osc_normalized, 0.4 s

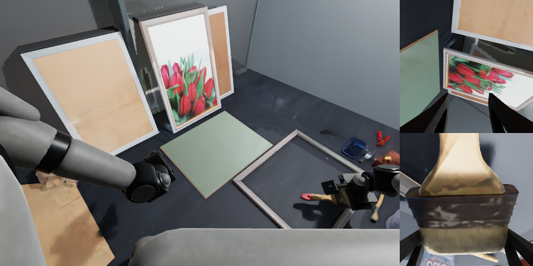R 398 -495 66, 4 -23 -97, 100 -6 6, 80. L 446 199 237, 88 24 -42, 28 45 85, 42. Base. Camera 64 60 751, 69 0 -72, 0 -100 0

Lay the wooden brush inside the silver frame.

[0.257, 0.212, -0.053, 0.004, -0.080, -0.402, 0.15, 0.000, 0.000, 0.000, 0.000, 0.000, 0.000, 0.07, 0.000, 0.000, 0.000]
